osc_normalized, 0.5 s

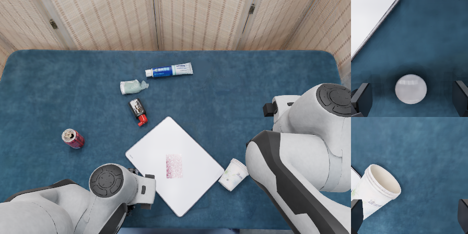R 422 -251 184, -1 0 -100, 11 -99 0, 85. L 291 145 22, 0 0 -100, -100 2 0, 71. Camera 230 -7 868, 38 4 -93, 7 -100 -1

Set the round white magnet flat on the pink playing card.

[0.000, 0.000, 0.000, 0.000, 0.000, 0.000, -0.99, 0.006, 0.000, -0.006, 0.001, 0.000, 0.008, 0.06]
